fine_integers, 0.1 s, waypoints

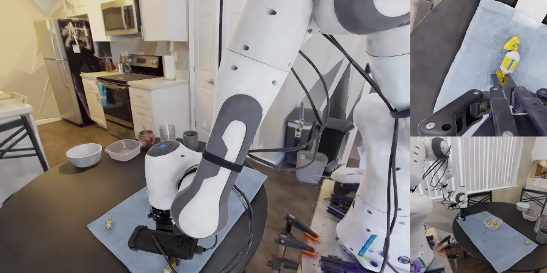R 416 310 32, 0 -1 -100, 92 39 -1, 11. Camera 128 581 568, 52 -75 -40, -82 -57 0
41571,30977,3232,17302,26172,-208,1065

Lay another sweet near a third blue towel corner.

41589,31479,2514,17547,26099,-44,0
